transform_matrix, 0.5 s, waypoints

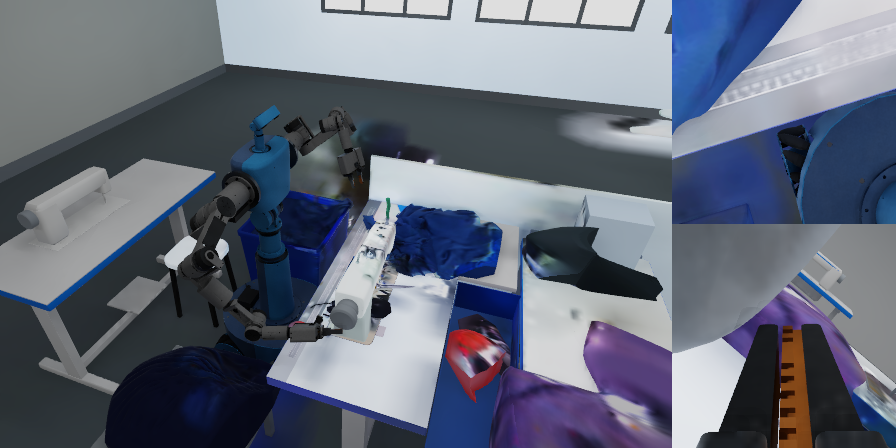R 536 -530 126, 95 29 10, 16 -75 64, 0. L 350 244 245, 34 -15 -93, -30 -95 4, 56. Camera 870 -1473 1241, -28 78 -56, 94 34 0
right matrix: -0.259 0.158 0.953 0.536 0.594 -0.752 0.286 -0.530 0.761 0.640 0.101 0.126; gripper: 0.000
left matrix: 0.889 -0.304 0.343 0.350 -0.268 -0.952 -0.148 0.244 0.372 0.039 -0.927 0.245; gripper: 0.056

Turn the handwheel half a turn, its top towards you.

right matrix: -0.261 0.166 0.951 0.529 0.593 -0.750 0.294 -0.536 0.762 0.640 0.097 0.122; gripper: 0.015
left matrix: 0.889 -0.266 0.373 0.358 -0.223 -0.962 -0.156 0.222 0.400 0.056 -0.915 0.233; gripper: 0.051
